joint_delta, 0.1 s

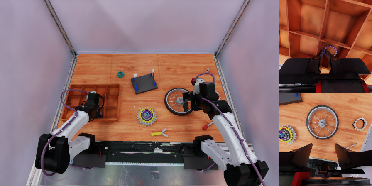R joints 11 49 46 -48 0 0, 216 -264 150, 61 12 -78, 19 -98 0, 87. L joints -10 59 23 -27 -19 -19, 202 313 24, 48 24 -84, 27 -96 -12, 19. Camera -181 8 936, 51 3 -86, 2 -100 -2

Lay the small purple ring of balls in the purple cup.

R500500500500500500501 L499502500500497499496
